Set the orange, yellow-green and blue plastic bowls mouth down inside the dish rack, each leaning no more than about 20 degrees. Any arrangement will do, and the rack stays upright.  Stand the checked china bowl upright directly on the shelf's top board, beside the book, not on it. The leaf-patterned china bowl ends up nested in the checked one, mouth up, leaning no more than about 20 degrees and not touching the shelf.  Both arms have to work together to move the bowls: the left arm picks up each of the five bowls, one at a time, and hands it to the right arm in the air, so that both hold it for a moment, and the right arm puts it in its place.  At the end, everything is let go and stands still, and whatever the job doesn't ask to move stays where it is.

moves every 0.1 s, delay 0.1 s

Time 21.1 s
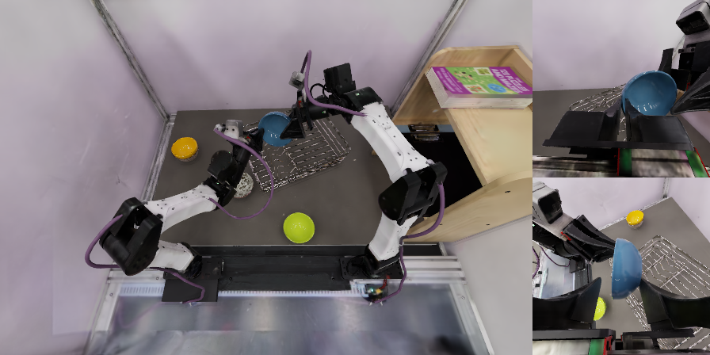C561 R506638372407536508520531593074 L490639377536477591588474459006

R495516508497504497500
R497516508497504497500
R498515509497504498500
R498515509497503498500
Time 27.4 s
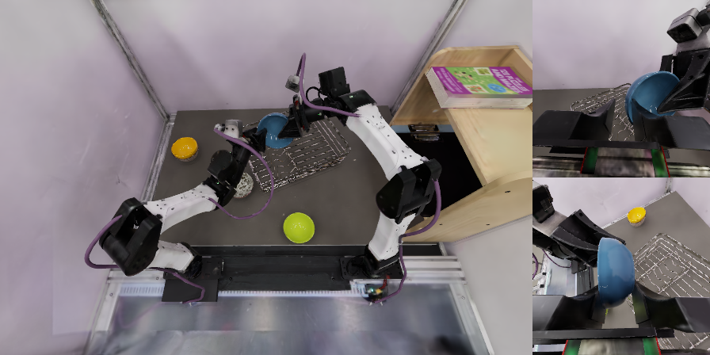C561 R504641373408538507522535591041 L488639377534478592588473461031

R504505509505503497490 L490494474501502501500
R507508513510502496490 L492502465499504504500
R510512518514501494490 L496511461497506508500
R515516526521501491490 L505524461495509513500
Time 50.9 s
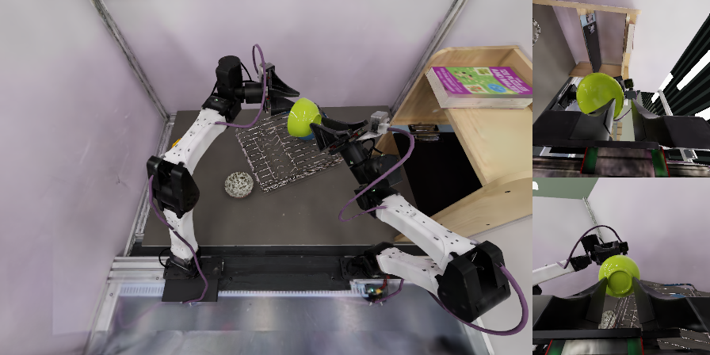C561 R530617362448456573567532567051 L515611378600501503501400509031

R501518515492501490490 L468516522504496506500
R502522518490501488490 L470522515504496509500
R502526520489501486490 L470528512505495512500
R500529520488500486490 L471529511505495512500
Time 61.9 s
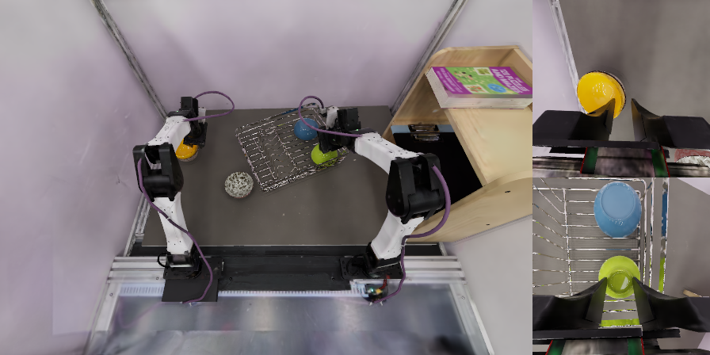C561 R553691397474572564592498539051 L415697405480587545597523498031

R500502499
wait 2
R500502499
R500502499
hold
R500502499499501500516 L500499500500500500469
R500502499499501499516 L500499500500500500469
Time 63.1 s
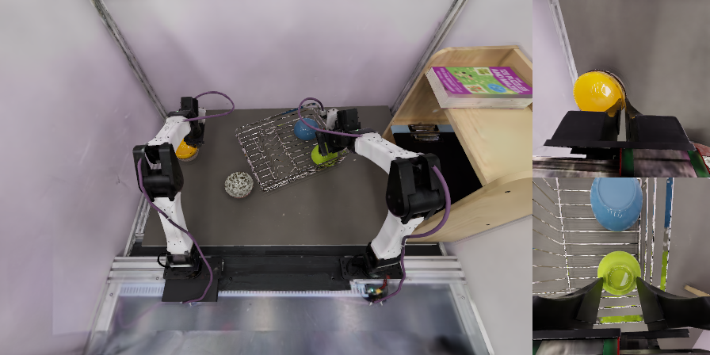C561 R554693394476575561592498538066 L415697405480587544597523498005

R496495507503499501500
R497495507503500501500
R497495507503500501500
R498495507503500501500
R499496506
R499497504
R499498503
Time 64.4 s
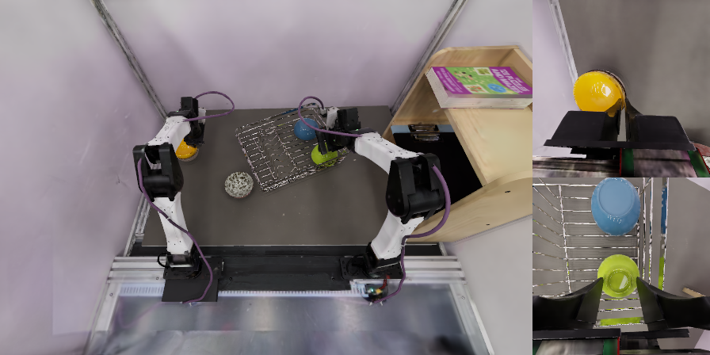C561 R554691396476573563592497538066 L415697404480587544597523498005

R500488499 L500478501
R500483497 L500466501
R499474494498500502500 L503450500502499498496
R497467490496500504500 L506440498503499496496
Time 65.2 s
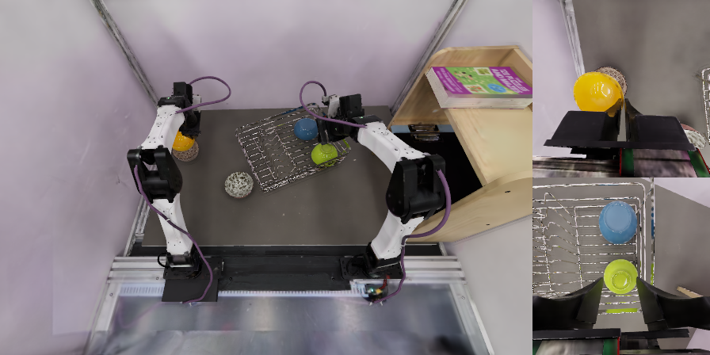C561 R551677398471573562593506537066 L419677403486587547599515502005

R471462472485500523500 L544437481515494477496
R470469471483500523500 L545447480514494476496
R476481473484499519500 L537465483510495480496
R476483475484499519500 L536470487510495479496
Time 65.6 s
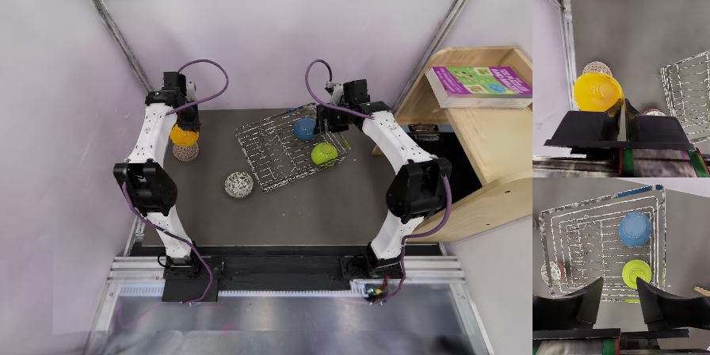C561 R544665395458571557590527534066 L430661397499581558600495508005

R475485477483499519500 L537469490511495479496
R477489480485499517500 L533470492511495481496
R475488481484499518500 L536462492514495480496
R474487480483499519500 L537458492515495478496
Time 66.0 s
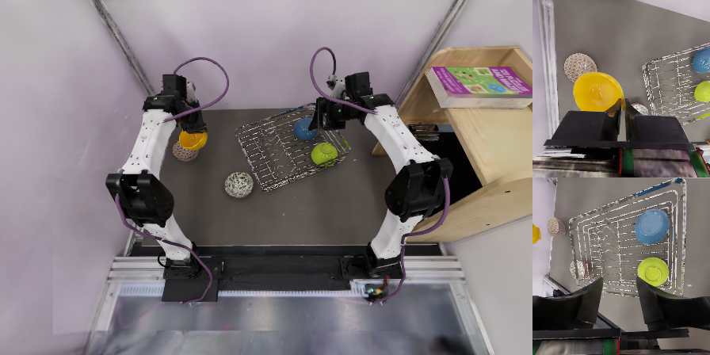C561 R538660393448568551585543530066 L438656393508577563597479512005

R477487482485499517500 L532463494514496481496
R476484482484498518500 L534461493514496479496
R475482481484498519500 L536460494515496478496
R477484483485498516500 L532465494513497481496
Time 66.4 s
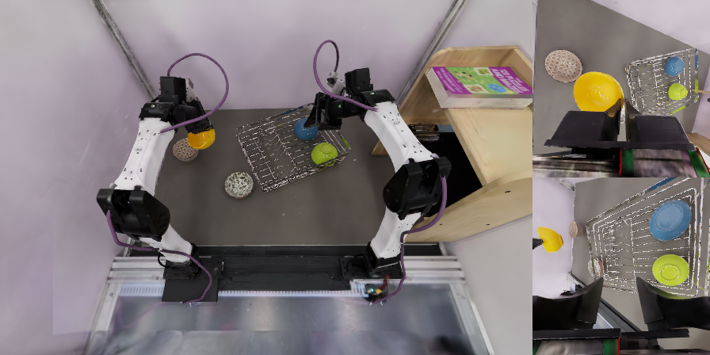C561 R532654391438564545578558524066 L446649389517569571591462515005

R475482482484498518500 L536459492514496479496
R472479481482497520500 L538455492516496476496
R468474481480497522500 L542452488517495473496
R466472480479496524500 L544448487518495471496
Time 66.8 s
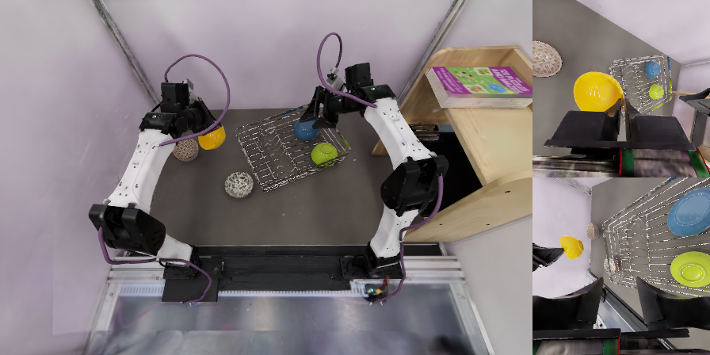C561 R527648390429558539567572516066 L456642384525558577583445514005

R465470480479496524500 L543444488519495470496
R466468479478495524500 L541443489519494470496
R467465482479495524500 L537445489518493470496
R467463485480495524500 L535444490518493470496
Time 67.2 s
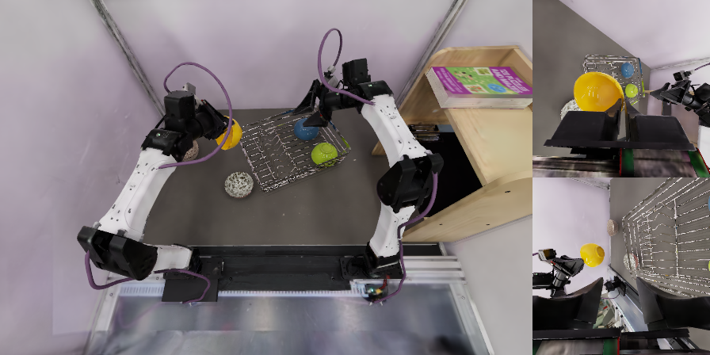C561 R518640388418548530551586503066 L469632377535540584566425508005

R469462486480494523500 L532444490518492469496
R469461487480494523500 L530443490518492469496
R473462488482494521500 L526445490518492470496
R476465488483494519500 L522446491517492472496
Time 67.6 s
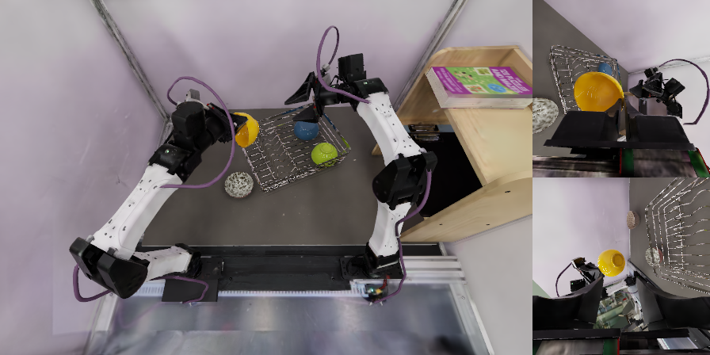C561 R511630387409535523533594489066 L481623372540522589546411501005

R481472489486494515500 L513452495515493476496
R485478491489494512500 L507458498512494481496
R490486492492494508500 L500466500510495486496
R493491492495495505500 L498473500508496490496
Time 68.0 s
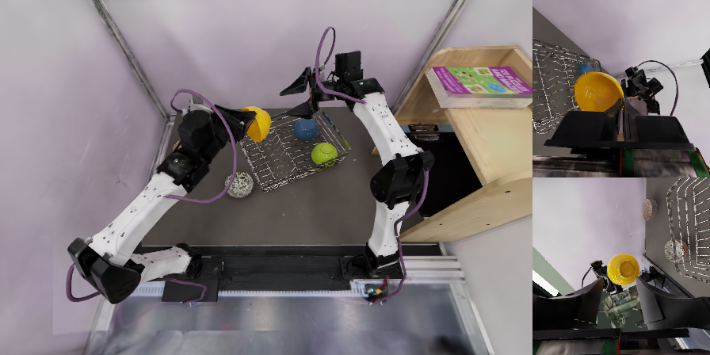C561 R507624386405526519522595479066 L485615371538509592532405496005

R495495491497495503500 L499479499507498493496
R496497491498495503500 L499481499506498494496
R496498491498495502500 L499483499505499495496
R496498491498496502500 L499483498505499495496
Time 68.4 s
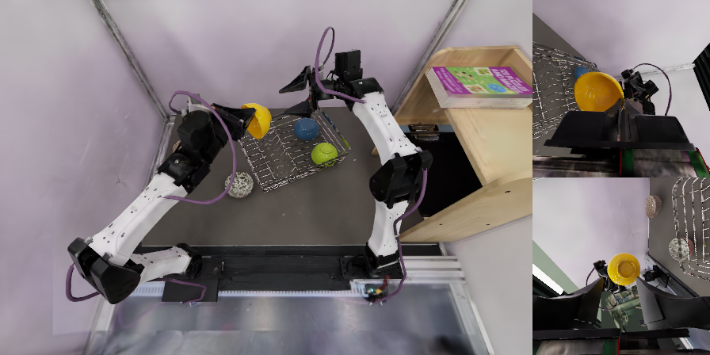C561 R507623386405525518521595478066 L485614371536506593530405494005

R496499492498496501500 L499485498505500496496
R497500494499497501500 L500488498504500497496
R498501496 L500493499
R500502498
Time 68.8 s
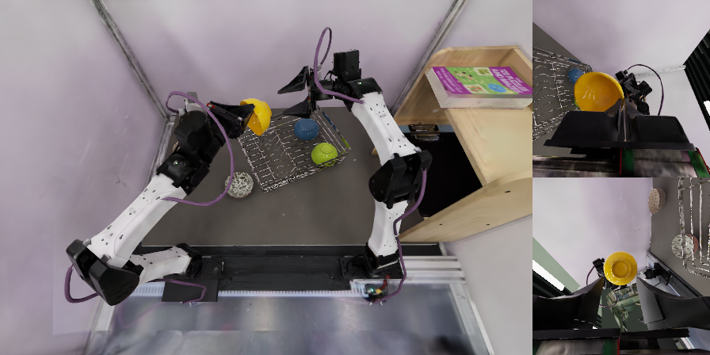C561 R505622384404523514520596478066 L484609370536500593526404490005

R501502500 L501503501
R501503500 L501504501
R501502500 L501504501
R501503500 L501504501
R501502500 L501504501
R501502500 L501503501
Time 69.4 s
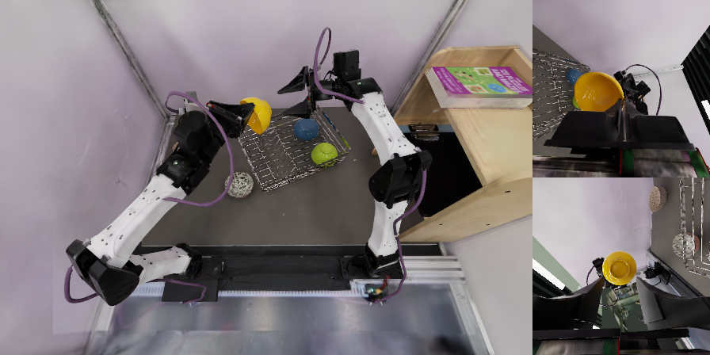C561 R505622384404523514520596478066 L484609370536500593526404490005

L501503501
L501503501
L500503501
L501503500
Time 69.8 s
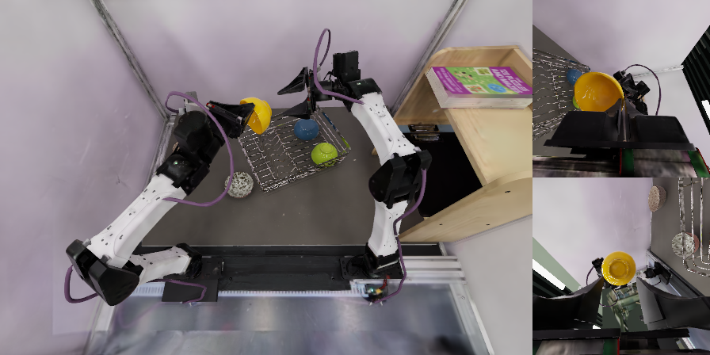C561 R505623384404523513520595477066 L485610370536500593526404490005

L500503500
L501503500
L500503501
L500502501
L500502500
R497499499
R493499499
R485500497501499499500
R480499496
R478498496502499498500
R480498499
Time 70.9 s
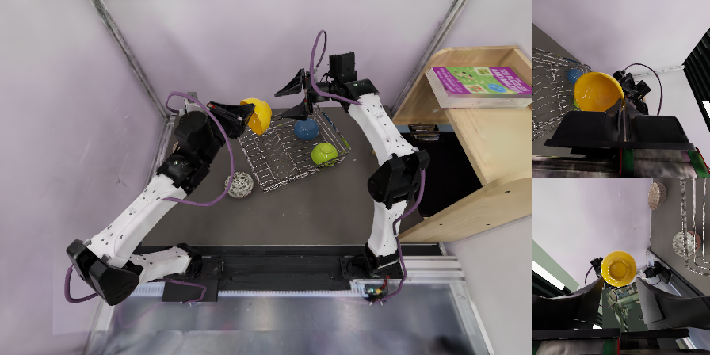C561 R501623382404524511521595478066 L485610370536500593526404490005

R484498503
R486501505
R487502506
R487502506501501500500
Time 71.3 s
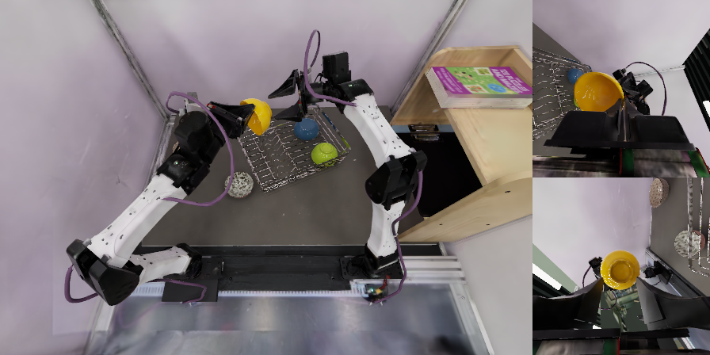C561 R498622381404525511522595479066 L485610370536501593526404490005

R487502506
R487502506
R489502507
R491502507
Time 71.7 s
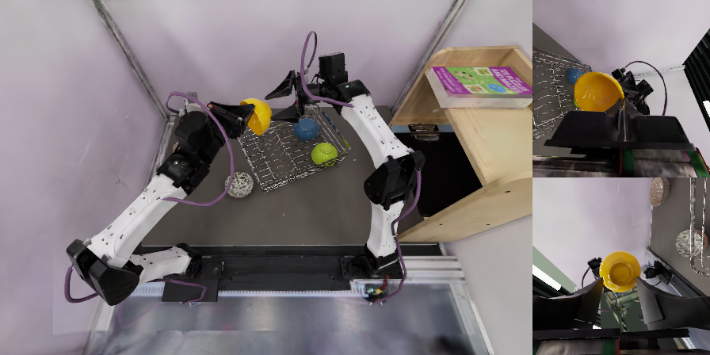C561 R496623380404525510523595479066 L485610370536501593526404490005

R494502508
R494503508
R494503508
R494503508
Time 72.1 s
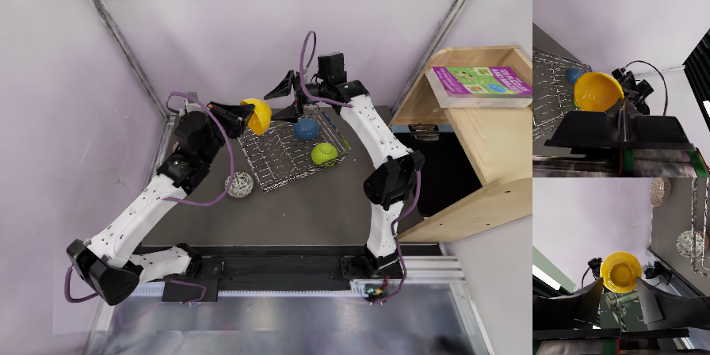C561 R495623380404525511522595480066 L485610370536501593526404490005

R495502507
R497499504
R499495501
R500493499
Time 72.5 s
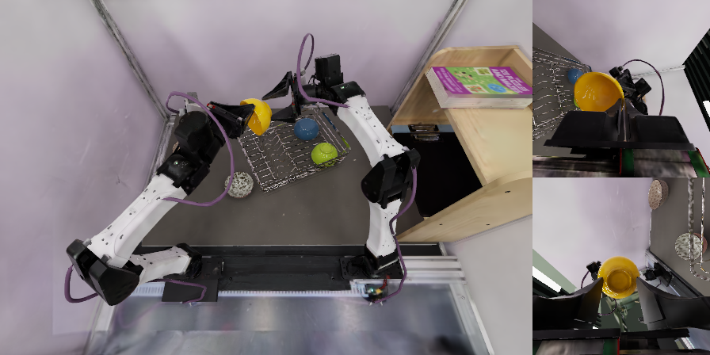C561 R494624382404525512523595479066 L485610370536501593526404490005

R500495499
R500497499
R501498499
R501499499
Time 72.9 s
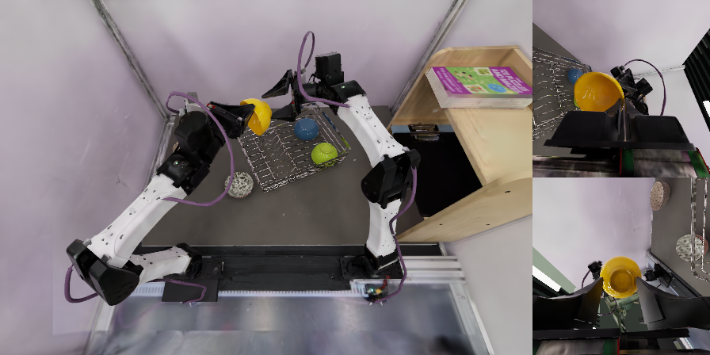C561 R494623382404525512522595480066 L485610370536501593526404490005

hold
hold
R501500499499500499468
R501500499499500499468
R500500498499499500477
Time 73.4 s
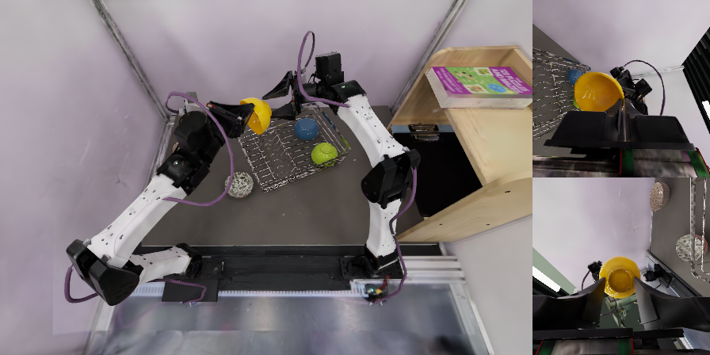C561 R494623382404525513523595479052 L484609370535499593525404490005

R500500499500499500483 L501503501
R500500499500499500483 L501504501
R500500499499499500483 L501504501
L501504500
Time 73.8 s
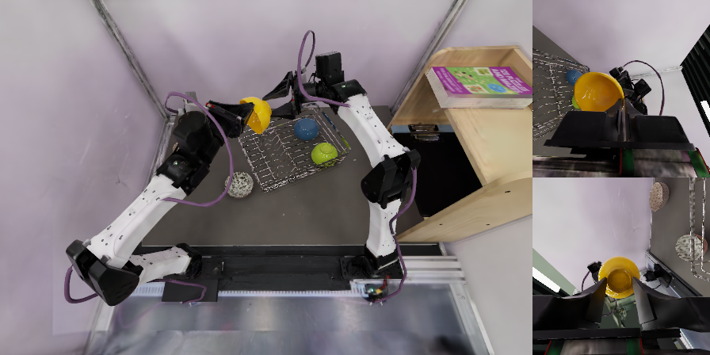C561 R494623382404526513523595480052 L484609370535499593525404489005

L502504500
L502504500
L501504501
L501504501
L501504501
L501503501
L501503500
L501503501
L501502500
L501502500
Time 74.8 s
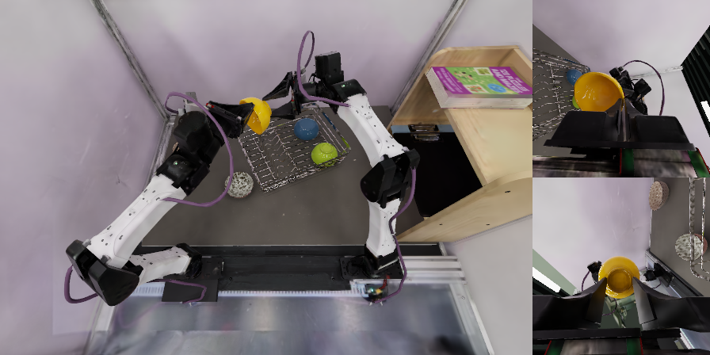C561 R494624382404526512523595479052 L484609370535500594525404490005

L501502500
L501502500
L501502500
L501502500
L501502500
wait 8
L501501500499500500527
L501501500499500500527
L500501500499500500523
L497490499502499497500
L497489499502499497500
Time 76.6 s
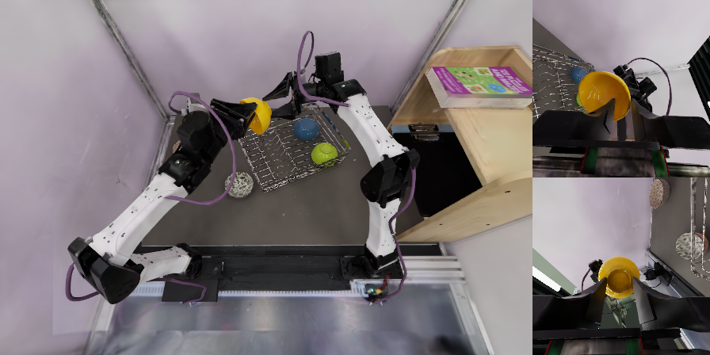C561 R494623382404526511523595479052 L485612371537503593528404492031

L497489499502499497500
L497490499502499497500
L493489496502499497500
L490489493502499497500
R502502501502501499490 L481489487502498497500
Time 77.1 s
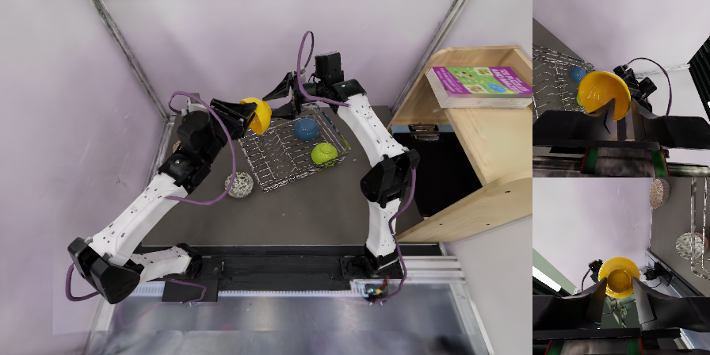C561 R494623382404526511523595479052 L485612370537504593528404493031

R503505502504501498490 L475490482502498498500
R508512503508501494490 L465497482499496499500
R512519505512502491490 L459510485495494501500
R518527507516502487490 L459526493490492504500
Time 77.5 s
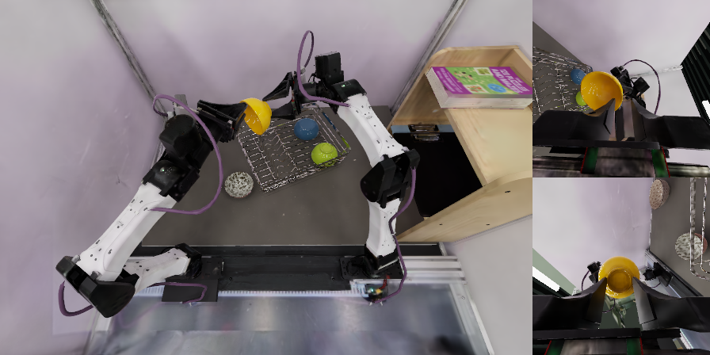C561 R494624382404527511524595482052 L476607364533501594527404491031

R522533510519503483490 L461537500487490505500
R522529510516503485490 L473536503487492505500
R524529511516504484490 L474540507486492505500
R524529511517503483490 L472540509486490505500
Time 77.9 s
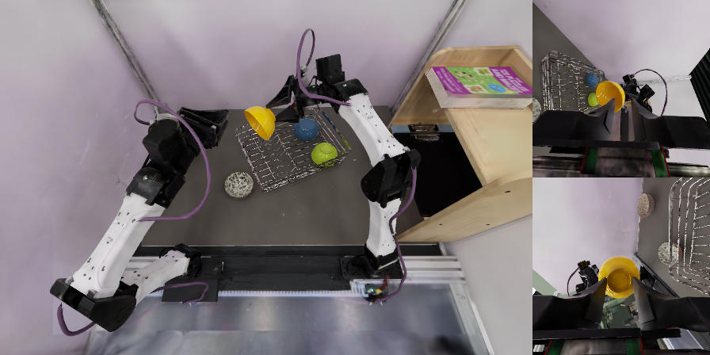C561 R498631383407535515534594495052 L466614364525512596532405504031

R522527509516503484490 L471536509488490505500
R524527509516502483490 L470539511487488506500
R526527510516502483490 L469542513486488506500
R526526509514502483490 L470541514486488507500
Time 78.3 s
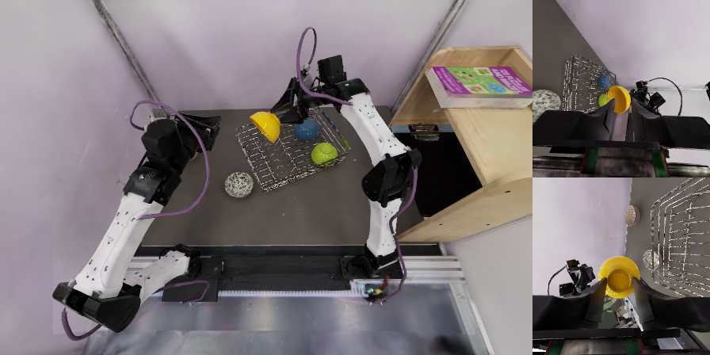C561 R502637386412542521545589508052 L458622366516524596535408517031

R527525509514502483490 L466543515485486507500
R527526509514502482490 L465542514486486508500
R525524508513502483490 L466536513488486508500
R527525508513501482490 L464534513488486508500
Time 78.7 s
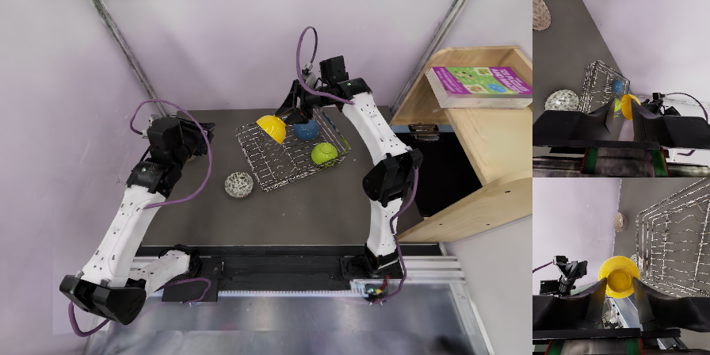C561 R506642389417549527555582519052 L449633370503539592538414535031

R528525508514501482490 L464535513488485509500
R528522507513501483490 L465531513489486508500
R529522508513501482490 L464530513489485509500
R528519510514501482490 L462528514489485509500
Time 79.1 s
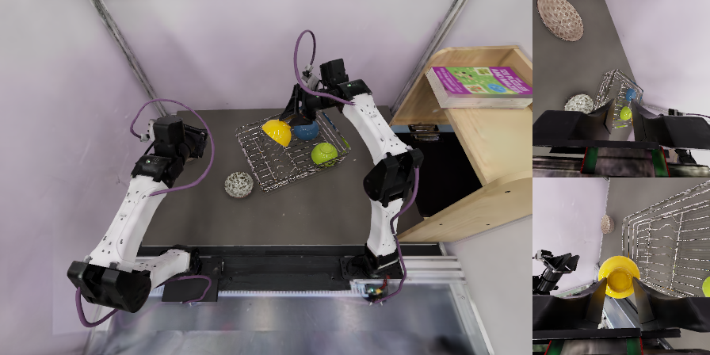C561 R510649391423556531564572527052 L442645373491552585538423551031

R528516509514501482490 L463523513490486509500
R529518509514500482490 L461525513490485509500
R529518509514500481490 L460526512490485509500
R529516510514500482490 L462525511490486509500
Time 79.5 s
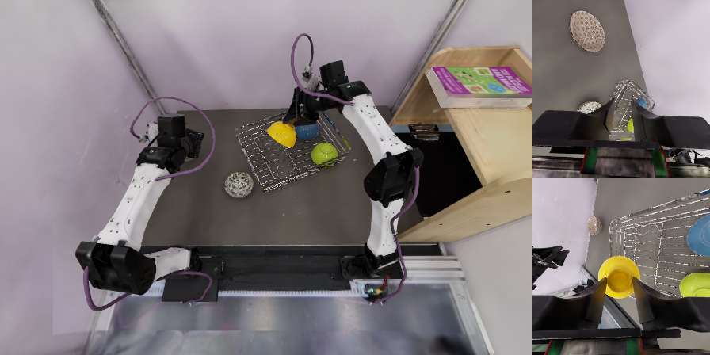C561 R514653394430562536571560535052 L433654377478561576537433564031

R528515511514500482490 L461526511490485509500
R528514512515500482490 L460527511489485510500
R527512513515500482490 L461525510490486510500
R527513513516500482490 L459527510489485510500
